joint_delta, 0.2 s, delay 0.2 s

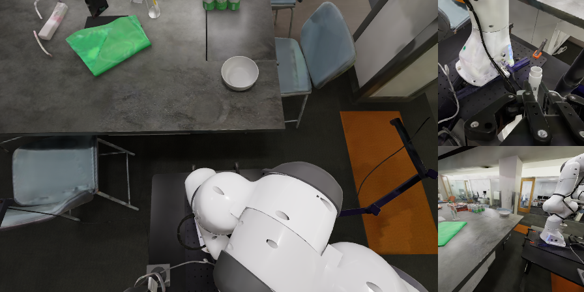R joints -70 7 -61 -131 12 81 2, -143 -237 141, 63 50 -59, 62 -78 0, 15. Camera -14 -14 903, 31 -2 -95, -6 -100 0

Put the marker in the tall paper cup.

R437669561517586543389485
